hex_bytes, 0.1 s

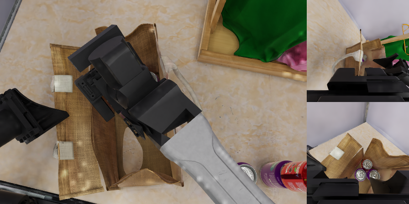R -77 553 185, -44 74 50, 75 0 66, 74. L -194 555 130, 54 54 65, 64 -76 10, 2. Camera 762, 0 96 28, 100 0 0

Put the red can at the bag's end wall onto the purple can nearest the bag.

7F586C8A57CE7F5835002800800800800800800FFF
